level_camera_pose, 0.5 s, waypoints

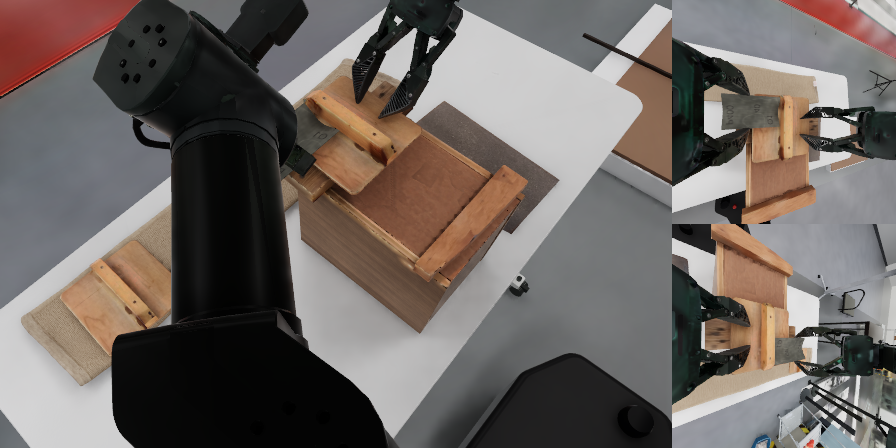R 48 535 518, -48 74 -47, -74 -6 67, 38. L -69 534 443, 28 88 39, 74 5 -67, 64. Camera 780, 0 85 52, 100 0 0
R512634380452574453426494567038 L483634361528588539574505433064

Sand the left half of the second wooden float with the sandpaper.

R512634380452574453426495567038 L495634350525590535574506433053
